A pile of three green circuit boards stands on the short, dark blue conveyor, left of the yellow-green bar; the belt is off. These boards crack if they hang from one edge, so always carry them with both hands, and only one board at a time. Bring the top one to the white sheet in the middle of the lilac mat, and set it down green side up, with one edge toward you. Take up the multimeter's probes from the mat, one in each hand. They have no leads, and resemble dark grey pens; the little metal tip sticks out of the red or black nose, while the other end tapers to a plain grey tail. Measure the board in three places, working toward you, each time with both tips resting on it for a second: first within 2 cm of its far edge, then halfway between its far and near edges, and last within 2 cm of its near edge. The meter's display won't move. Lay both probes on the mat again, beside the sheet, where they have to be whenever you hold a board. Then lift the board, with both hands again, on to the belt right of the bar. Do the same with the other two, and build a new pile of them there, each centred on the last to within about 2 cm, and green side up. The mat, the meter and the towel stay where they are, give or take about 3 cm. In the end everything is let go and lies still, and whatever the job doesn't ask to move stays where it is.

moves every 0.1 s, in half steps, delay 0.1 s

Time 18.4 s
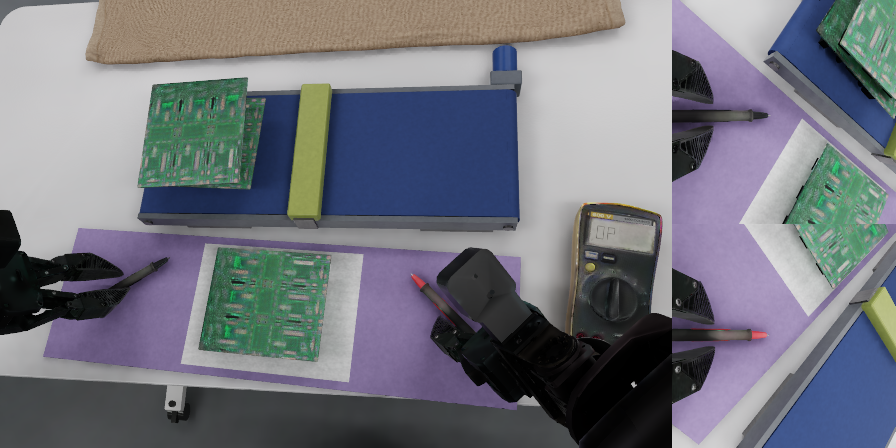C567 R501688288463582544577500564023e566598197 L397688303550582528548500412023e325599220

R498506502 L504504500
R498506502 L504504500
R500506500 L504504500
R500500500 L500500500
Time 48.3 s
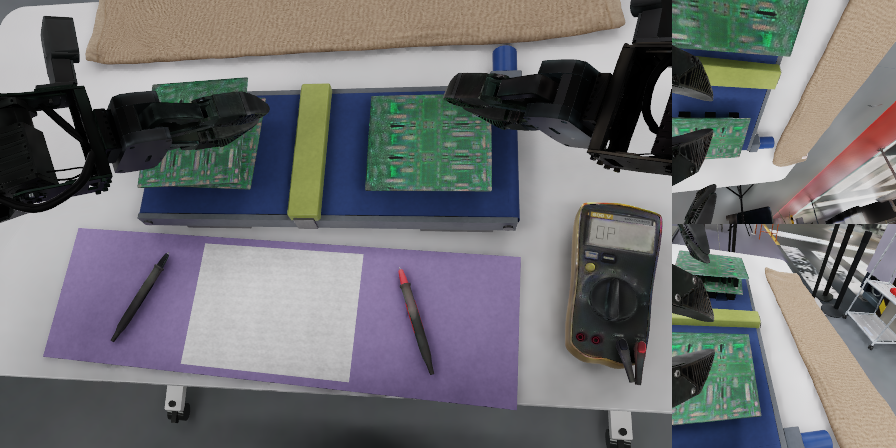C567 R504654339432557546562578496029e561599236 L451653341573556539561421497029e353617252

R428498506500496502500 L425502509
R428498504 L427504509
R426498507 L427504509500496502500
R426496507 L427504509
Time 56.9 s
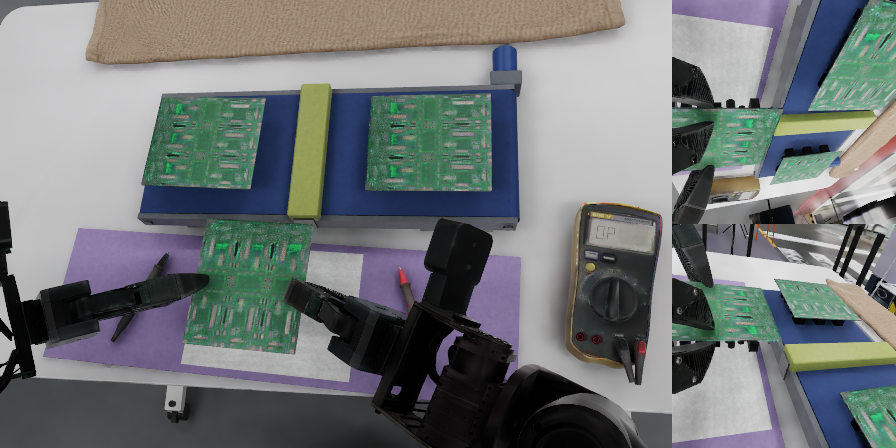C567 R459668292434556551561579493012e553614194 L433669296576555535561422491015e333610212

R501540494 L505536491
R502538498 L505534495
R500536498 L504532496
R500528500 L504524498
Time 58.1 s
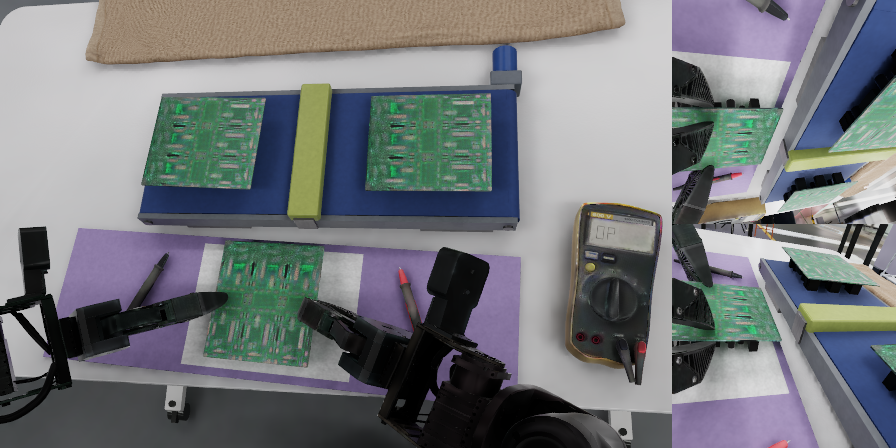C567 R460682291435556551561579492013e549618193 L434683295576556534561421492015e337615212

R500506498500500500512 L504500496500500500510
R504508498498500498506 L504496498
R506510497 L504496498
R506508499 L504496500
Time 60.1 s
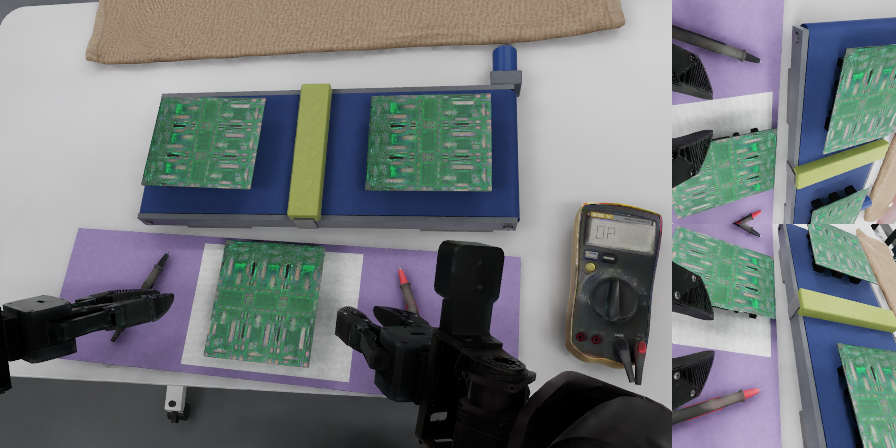C567 R477677287455574551587549506031e561605194 L416677295557573538582450471032e326601213

R531500488510488467500 L463504494516512532500
R528502485508488467500 L465506494518512530500
R529506487508488469506 L467510492515512528506e496490496
R521504489507490475506 L471512491513510525506e498496496
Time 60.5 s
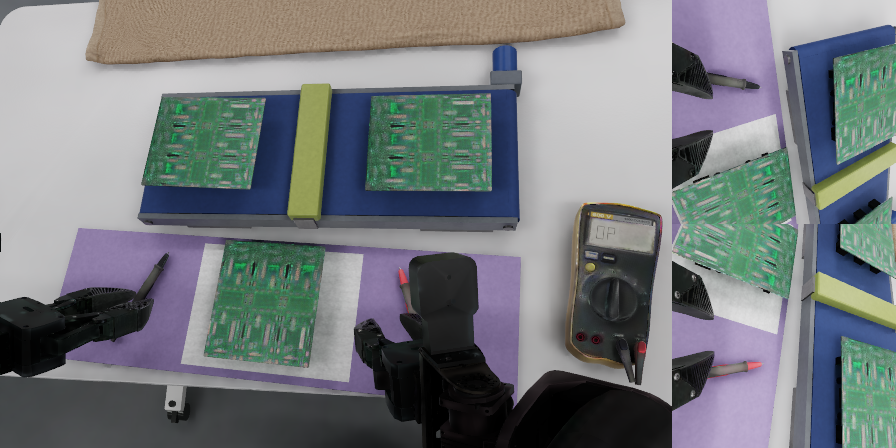C567 R484678284470580552596525516032e563603195 L409678294543579543588475459033e323596214

R517506490506492479505e496504498 L477508497510506519500
R511504493504494483500e496506496 L481508496508504515500
R509504493503496488500 L485508496506504513500
R507504493503496490500 L487510493503504512500
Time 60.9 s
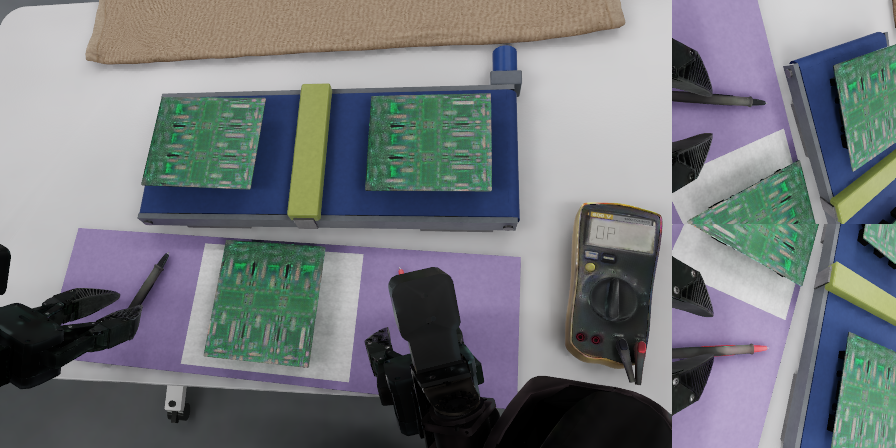C567 R489680283480582554597510521037e563603196 L404679294534581548588490454037e323595213

R507504495503496490500 L487508495505504511500
R507504495503496490500 L486506500507504511500
R508502497503496492500 L488506497505504509500
L494504497501502506500
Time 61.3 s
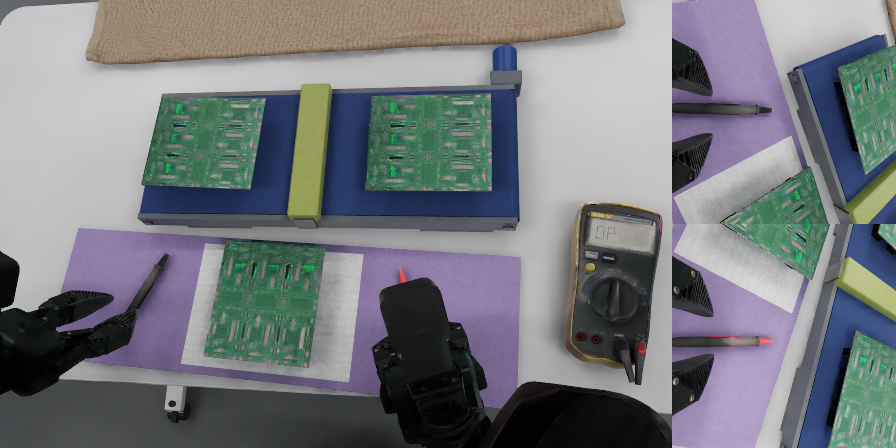C567 R491681282485582555597502524037e563603196 L401681294529581550588498452037e323595213

L498502496
hold
hold
hold
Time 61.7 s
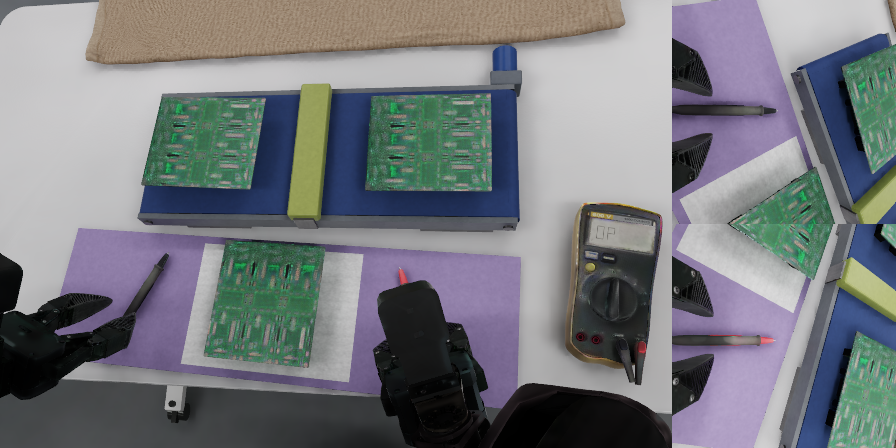C567 R491681281486582555597500524037e563603196 L401681293528582550587500451037e323595214

hold
R501512508500500498495 L501510512502502500495
R504520516500502498495 L505518522502502500495
R502516514 L504518518
R499514512500500502493 L506514515500500500493
R497514512500500502494 L506514513498500500494
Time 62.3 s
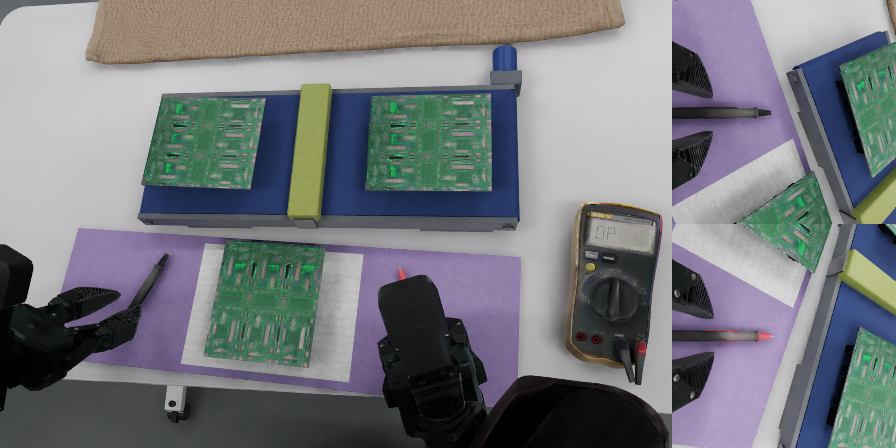C567 R492684284487582555597499524033e562605197 L402684296528582550587500450033e324598214

R497512512 L505512511
R495510511 L505510511
R497510508 L503510510
R499512506500500500495 L503512508
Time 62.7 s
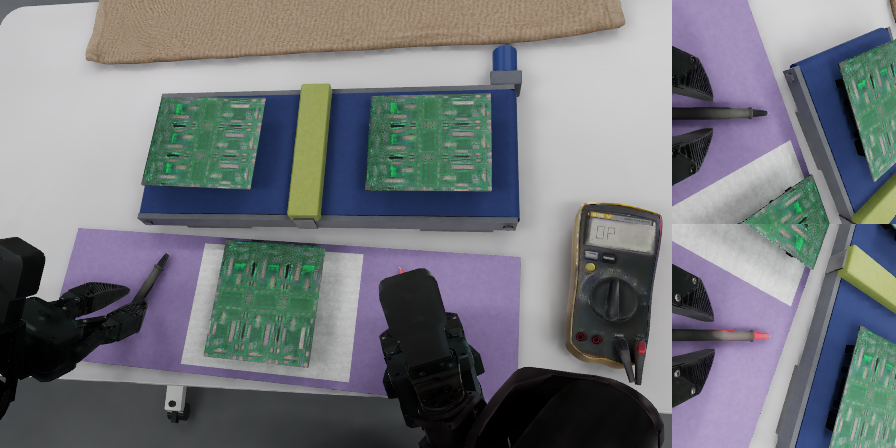C567 R492686286487582556597500524028e560607198 L403686298528582550587500450028e326601216

R497512506500500500495 L501514506
R496510504 L500510502
R498504502 L498506500
R498502500500500502476 L500502502500500500472
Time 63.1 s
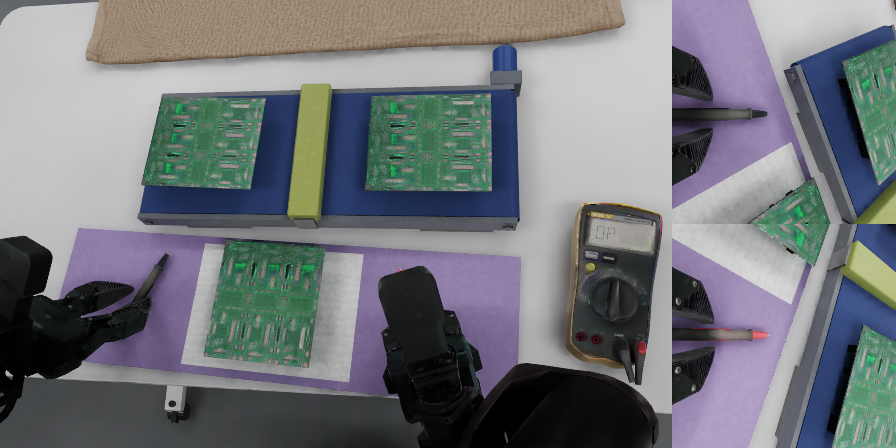C567 R491688287487582556597499524024e559608198 L403688299528582550587500450028e327603216

R498502500500500502476 L500502500500500500472
R500502498498502500484 L500502500500500500481
R502504496498502500489 L498502500500500500489
R500502498500500500489 L500502500500500500489
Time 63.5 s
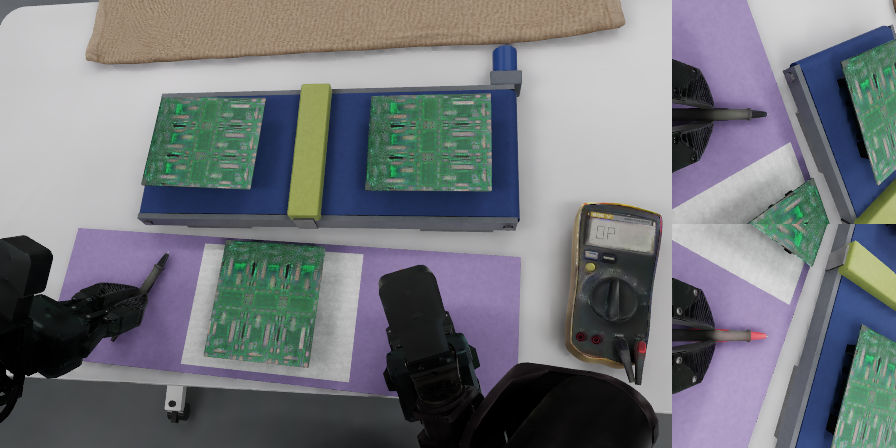C567 R491687287487582556597500524012e559609198 L403688299528582550587500450012e327603216

R500502498500500500489 L500502500500500500489
hold
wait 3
R496460498489506509504 L504460498487492493504
R492418499478512519500 L508418497476484487500
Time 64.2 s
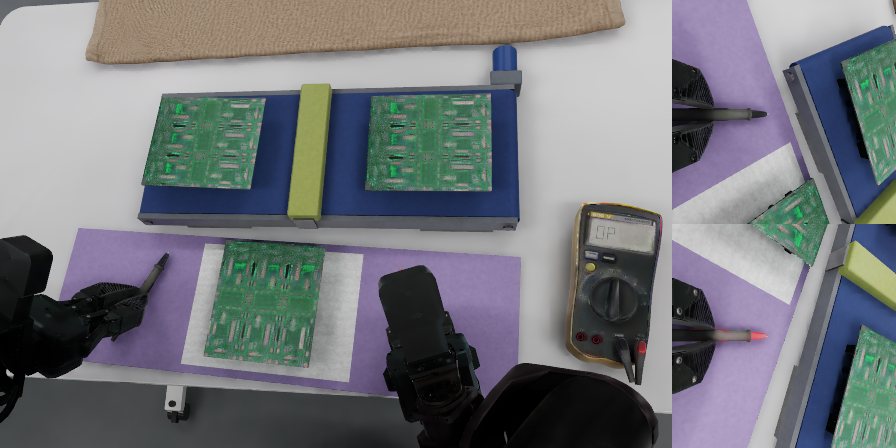C567 R491687286486583554597502523012e559609199 L403688298529583547587498451012e328603217

R485418524480516520500 L518416520478482484500
R477446531482516520500 L527444525478482484500
R465472526478516523500 L536470518474482483500
R463480527478516523500 L540480515474480483500
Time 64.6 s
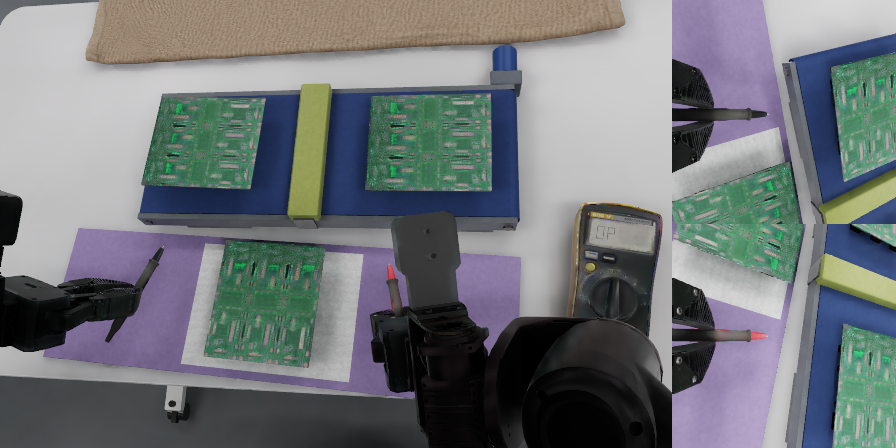C567 R486676286478589540597519511012e559610205 L408676297533588534591479465012e330606222

R461484525477516523500 L542486511474480485500
R458486521477516523500 L543488509472482483500
R460486523477518523500 L543488509472482483500
R458486519477516523500 L542490511472480485500
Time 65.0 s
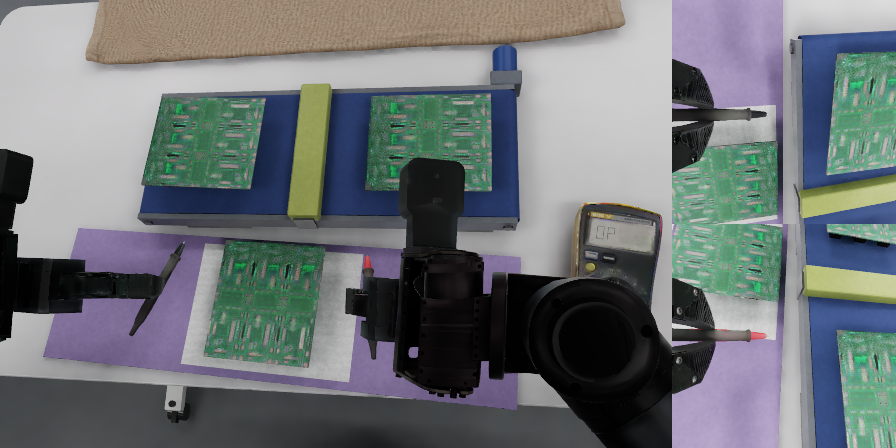C567 R479673289467590527593536494012e554615212 L417673298541589520591462484012e336612230

R458486521477516523500 L543490507472480483500
R458486519475516523500 L543488505472480483500
R458486519475516523500 L543490505472482485500
R458486519477516523500 L545490505472482483500
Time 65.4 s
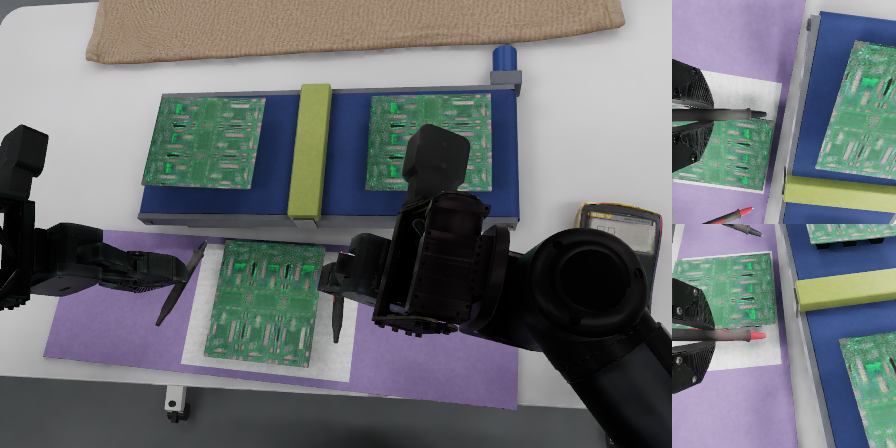C567 R470671292455588515584548476012e549618218 L426671298549587507586450507012e341615235

R473490513487510514500e498498520 L527494505483488490500
R477492509487508512500e502492520 L521494504485490492500
R479490509484508514500 L527492503483488490500
R477492511486508514500 L527494503483490490500
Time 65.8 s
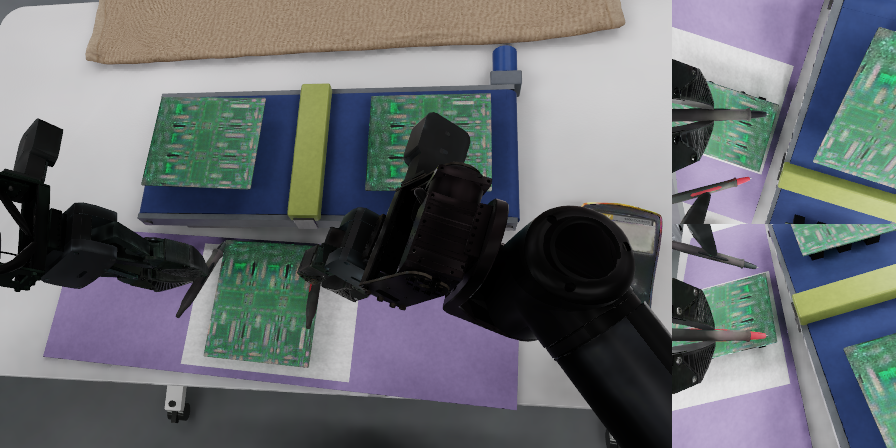C567 R464669294445583508576553463012e547619222 L432669299556583500581445523012e344617237

R485494508493504507500 L514496500489494495500e499494512
R485494506493504507500 L510496503492494497500e495492511
R485492506491506509500e504494514 L510494503491494495500
R485494506491506509500e506492513 L514494502491494495500
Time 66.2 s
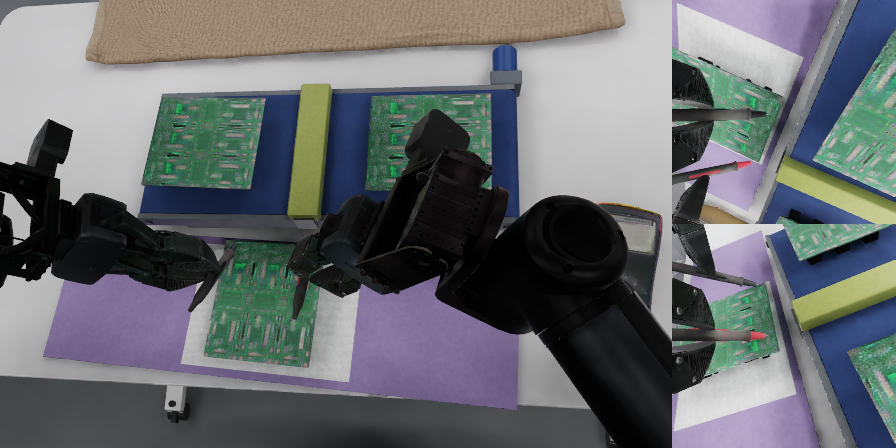C567 R461668296440580505571556456012e546620224 L436668299560580496576444532012e345618239

R489494505493504505500 L514496502491494495500
R487494506493504507500 L516494500491494493500
R485492506493504509500 L514496500491494495500e499494508
R491496505495502505500 L508498501494498497500e495492509
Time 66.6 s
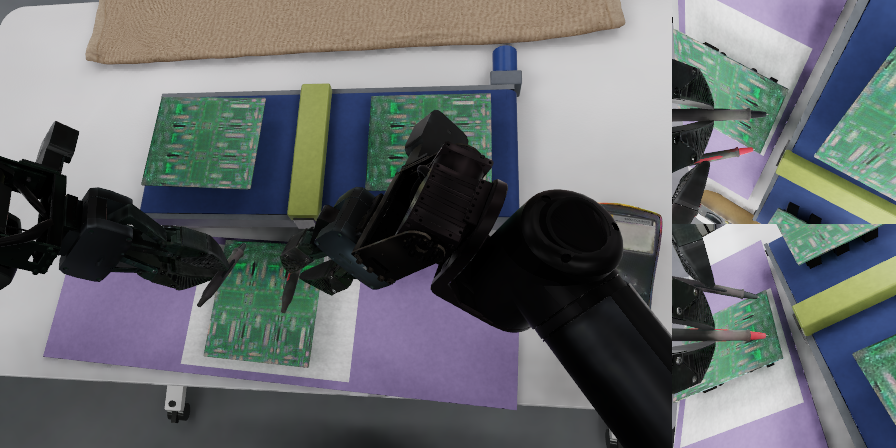C567 R459668296436577502566556450012e546619226 L439667299564577493572443539012e347618239

R494496503
R496494502 L496500502
R496496500
R496496500
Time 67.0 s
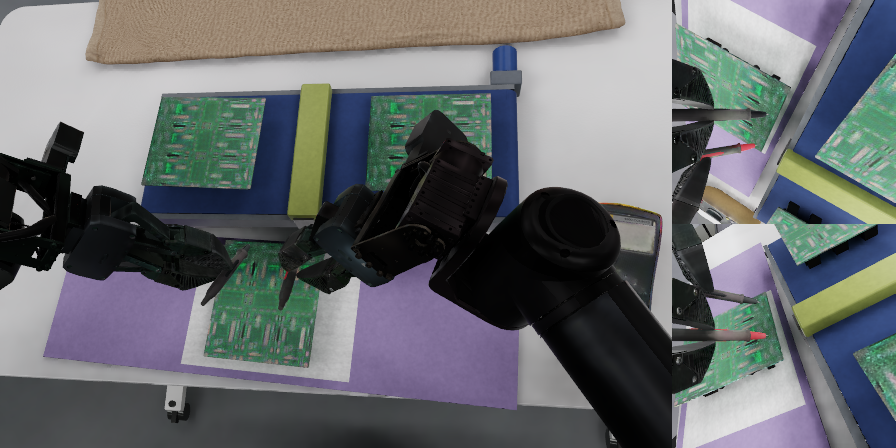C567 R458668297436577502565556449012e545620227 L440667299564576492572443540012e346618240

R496496500
R498496500
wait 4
R498504500 L500504502
R496510500 L498508504
R494516503 L498512504
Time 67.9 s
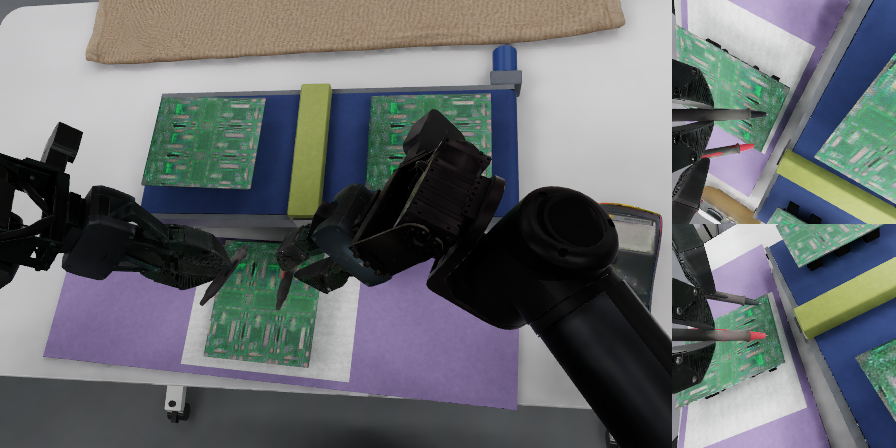C567 R457667297435576502565556449012e545620227 L439668299565576492572443540012e346618241

R496512500 L500508502
R498510496494502499500 L502510498492500503500
R499512494486502500500 L501512494486500504500
R499510494488500499500e506490517 L502508496490498503500
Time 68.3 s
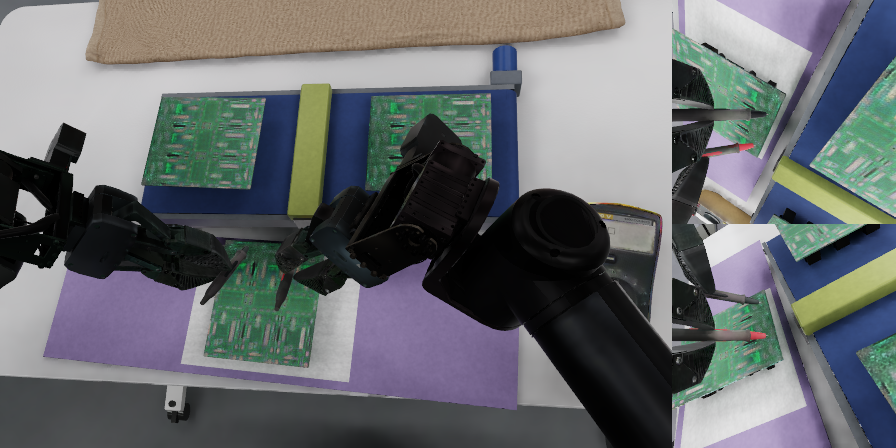C567 R457670296436577499565554447012e544620227 L439669299564576490572445542012e347618241

R502506500e510488513 L500504498e495492509
R506504501 L500504498e493492507
R504504500 L500504498
R504504500
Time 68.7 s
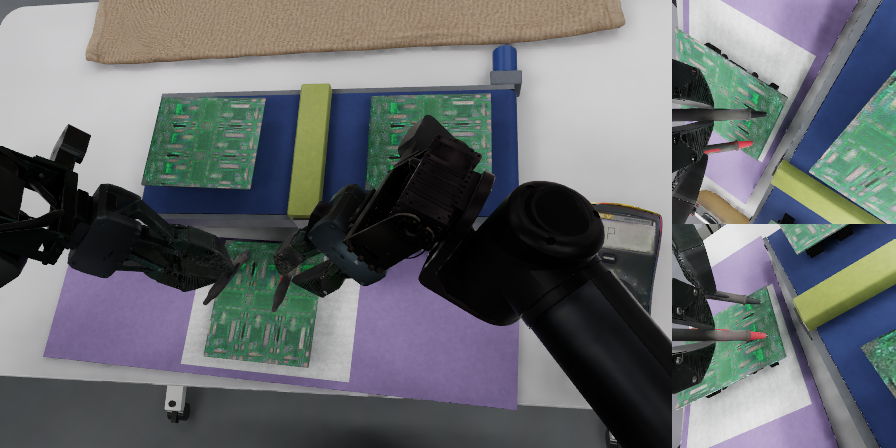C567 R456670296436576497565553445012e544619229 L439670299563576488572447544012e346617242

R504504500
R504504500
R502504500
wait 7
R500490486504500500500 L496490486502500500500
R499480474506500501500 L495480472506500497500
R490480453 L495480454
R486486447 L494488450
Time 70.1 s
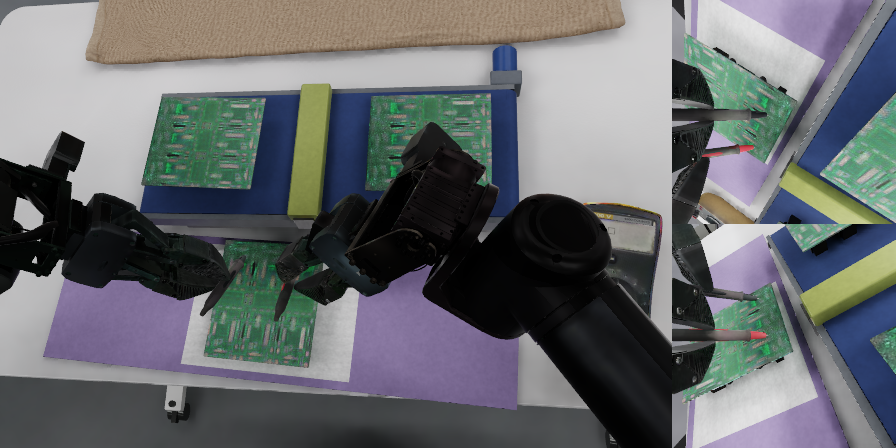C567 R457669293436577499565553446012e547619226 L438668295563577490573446543012e344616240

R486490451 L497492454
R490494463 L498496464
R490496469e514492482 L498500470
R491498473e513492486 L497502476
